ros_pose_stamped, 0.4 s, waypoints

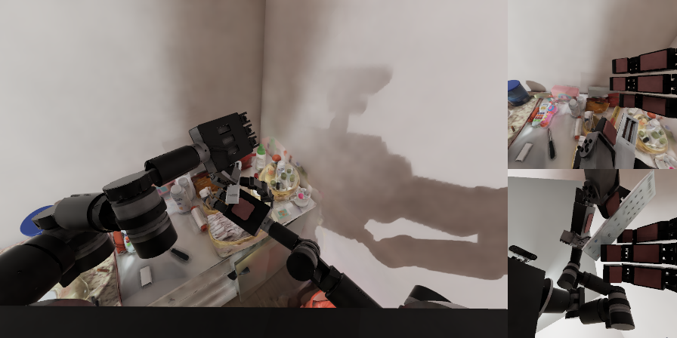R 509 61 374, 76 13 64, -19 98 3, 14, tips -23 91 164, -23 132 160, -38 118 105, -36 140 83. L 552 97 431, 12 -33 -94, -99 -5 -11, 38, tips -23 -98 158, -20 -148 162, -39 -156 128, -37 -174 102. Base. Camera 111 -2 862, 68 -1 -73, 0 -100 1
right_pose: {position: {x: 0.5086, y: 0.0610, z: 0.3738}, orientation: {x: -0.030, y: 0.422, z: 0.094, w: 0.901}}
right_gripper: {position: 0.0140}
right_thumb: {thumb_x: -0.0234, thumb_y: 0.0907, thumb_z: 0.1636}
right_index: {index_x: -0.0232, index_y: 0.1324, index_z: 0.1600}
right_middle: {middle_x: -0.0375, middle_y: 0.1175, middle_z: 0.1053}
right_ring: {ring_x: -0.0359, ring_y: 0.1395, ring_z: 0.0835}
left_pose: {position: {x: 0.5517, y: 0.0966, z: 0.4312}, orientation: {x: 0.706, y: -0.685, z: 0.160, w: 0.077}}
left_gripper: {position: 0.0384}
left_thumb: {thumb_x: -0.0232, thumb_y: -0.0982, thumb_z: 0.1576}
left_index: {index_x: -0.0201, index_y: -0.1479, index_z: 0.1616}
left_middle: {middle_x: -0.0390, middle_y: -0.1555, middle_z: 0.1284}
left_ring: {ring_x: -0.0368, ring_y: -0.1741, ring_z: 0.1017}
base: {forward: 0.0000, left: 0.0000, turn_left: 0.000}

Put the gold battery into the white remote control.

right_pose: {position: {x: 0.5087, y: 0.0610, z: 0.3746}, orientation: {x: -0.030, y: 0.422, z: 0.094, w: 0.901}}
right_gripper: {position: 0.0122}
right_thumb: {thumb_x: -0.0223, thumb_y: 0.0914, thumb_z: 0.1628}
right_index: {index_x: -0.0249, index_y: 0.1334, index_z: 0.1611}
right_middle: {middle_x: -0.0388, middle_y: 0.1178, middle_z: 0.1056}
right_ring: {ring_x: -0.0359, ring_y: 0.1388, ring_z: 0.0829}
left_pose: {position: {x: 0.5557, y: 0.0851, z: 0.4246}, orientation: {x: 0.707, y: -0.685, z: 0.157, w: 0.080}}
left_gripper: {position: 0.0373}
left_thumb: {thumb_x: -0.0233, thumb_y: -0.0980, thumb_z: 0.1580}
left_index: {index_x: -0.0197, index_y: -0.1484, index_z: 0.1619}
left_middle: {middle_x: -0.0387, middle_y: -0.1561, middle_z: 0.1287}
left_ring: {ring_x: -0.0367, ring_y: -0.1742, ring_z: 0.1018}
